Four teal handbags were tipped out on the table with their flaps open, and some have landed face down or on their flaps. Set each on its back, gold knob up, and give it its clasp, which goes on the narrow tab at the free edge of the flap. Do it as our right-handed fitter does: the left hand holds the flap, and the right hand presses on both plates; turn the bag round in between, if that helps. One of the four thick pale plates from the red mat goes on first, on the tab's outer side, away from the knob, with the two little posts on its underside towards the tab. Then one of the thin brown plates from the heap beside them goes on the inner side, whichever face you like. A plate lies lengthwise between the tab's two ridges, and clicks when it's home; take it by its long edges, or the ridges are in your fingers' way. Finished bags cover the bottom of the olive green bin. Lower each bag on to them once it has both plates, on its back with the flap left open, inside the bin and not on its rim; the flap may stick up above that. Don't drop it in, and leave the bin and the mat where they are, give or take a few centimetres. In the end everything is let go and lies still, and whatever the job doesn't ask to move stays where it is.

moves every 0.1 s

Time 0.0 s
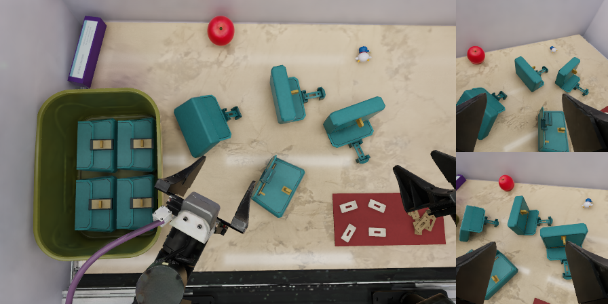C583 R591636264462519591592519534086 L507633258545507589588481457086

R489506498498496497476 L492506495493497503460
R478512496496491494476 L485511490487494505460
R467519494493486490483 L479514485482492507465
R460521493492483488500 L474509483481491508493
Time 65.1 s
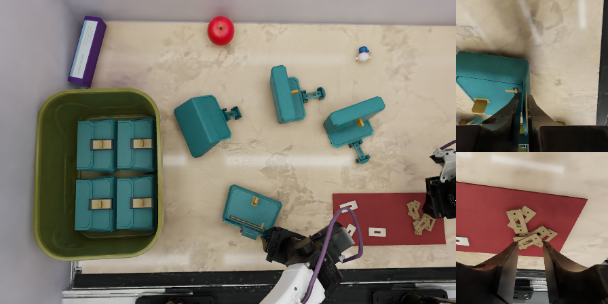C583 R642706240500600507598499519032 L533704219493600504463501407003

R504510470490501500500 L500500488502531498498
R503510468489501501500 L499501489502531498498
R503510467489501501500 L499501490502531498498
R503508470490501501500 L500501491502532498498
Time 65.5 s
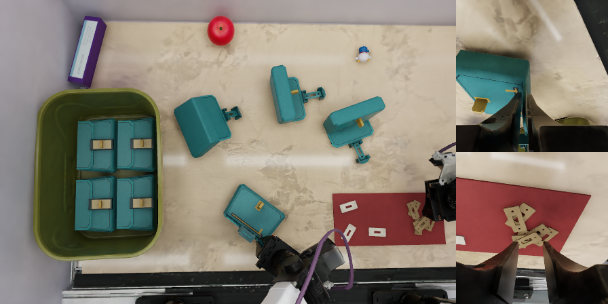C583 R643708236500600504598500518032 L530704215496600506439503421003

R501503478492501500500 L500502491502532498498
R500499488496500500500 L499502492502532498498
R499498495 L498502492502532498498
R499499498 L498502493501532498498
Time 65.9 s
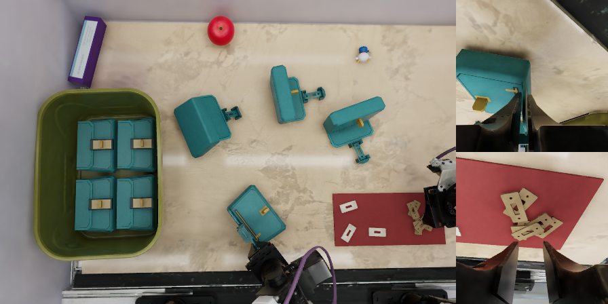C583 R643709232500600498598501518032 L526704213500600509419505441003

L498503493501532498498
L499504494500531498498
L499505496500528498498
L501505497500524498498
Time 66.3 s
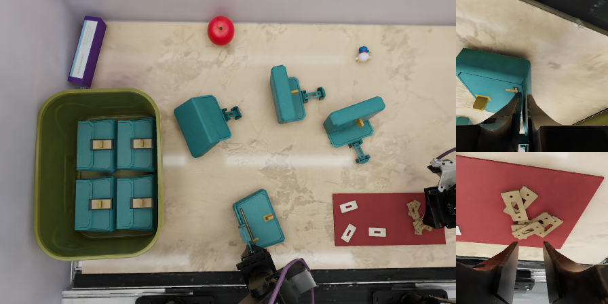C583 R643709232500600498598501518032 L523704212503599510406506466003

L501506498499522497498
L501506498499522497498
L500506497498522497498
L503504497498516498498
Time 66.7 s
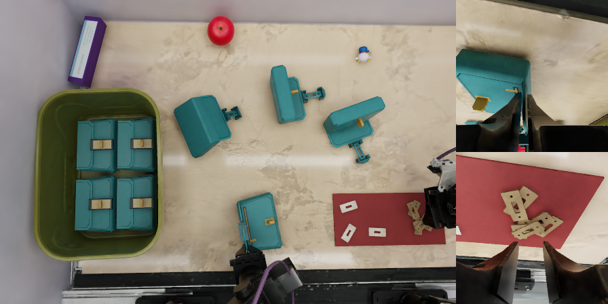C583 R643709232500600498598501518032 L521705212506599509402508483003

L507504497498511498498
L509504497498506498498
L508504497498504498498
L507504497498502499498
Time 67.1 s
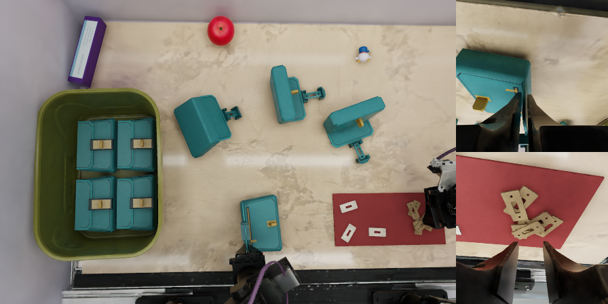C583 R643709232500600498598501518032 L521705212507599509401508490003

L507504497498502499498
L506504497
L504504498
L502503499
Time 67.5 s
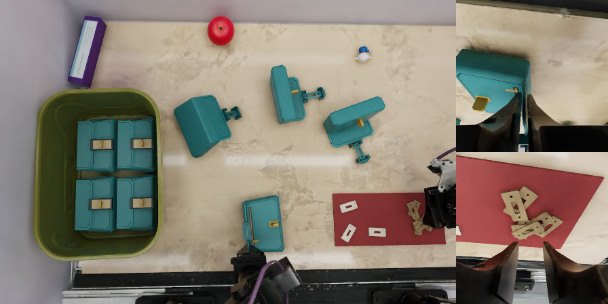C583 R643709232500600498598501518032 L522705212509599508401509490003

L501503499
hold
hold
hold
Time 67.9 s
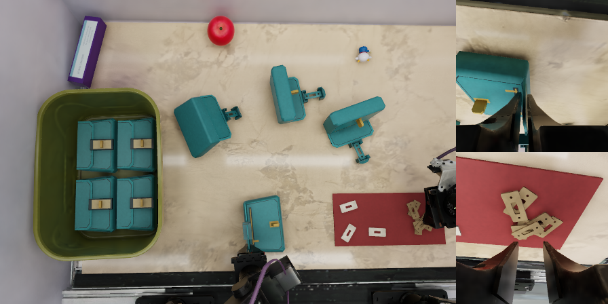C583 R643709232500600499598501518032 L522706212508599508401509490003

hold
R496500504499495500500
R492499507499492500500
R490499510499489500500
R492499509500491500500
R494499510500492500500
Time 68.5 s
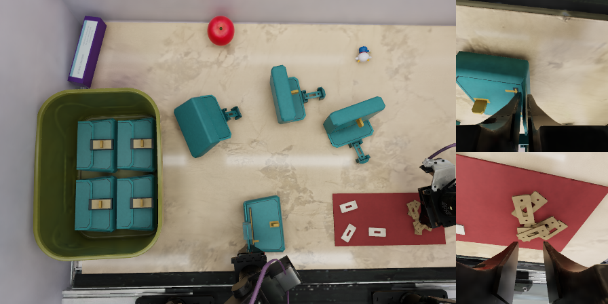C583 R640709233500600498597501525032 L522706212508599508401509490003

R496499511500493500500
R494499512500492500500
R494499514500491500500
R494499514500491500500
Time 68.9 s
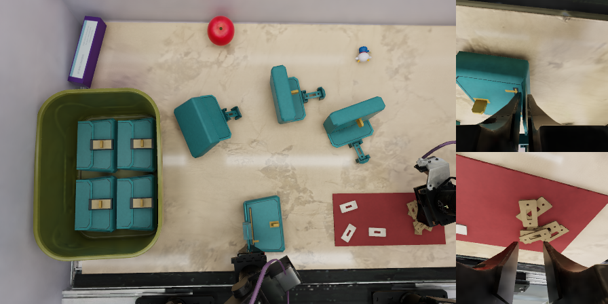C583 R639709234500600498595501530032 L522706212508599508401509490003

R495498512500493500500
R497499509500495500500
R499499507499497500500
R500499506
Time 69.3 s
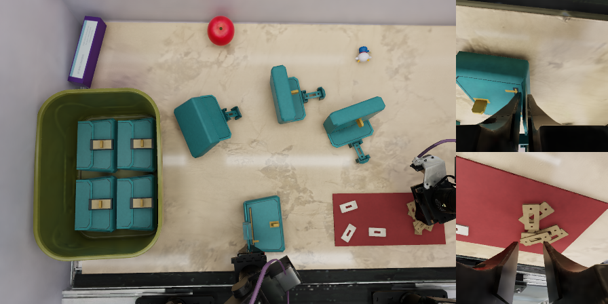C583 R638709235500600499594501535032 L522706212508599508401509490003

R500499507
R500498506
R500499505
hold
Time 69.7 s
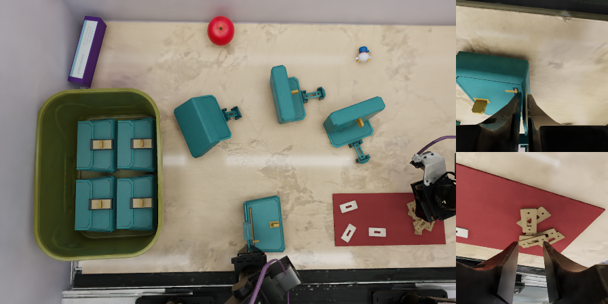C583 R638709238500600499593501536032 L522706212508599508401509490003

hold
hold
hold
hold
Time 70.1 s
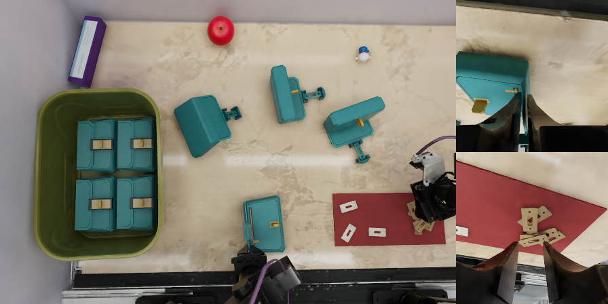C583 R638709237500600497593501536032 L522706212508599508401509491003

hold
R500503500
R500507500
R500511500
R499514501501499500500
R499516500
R499518498
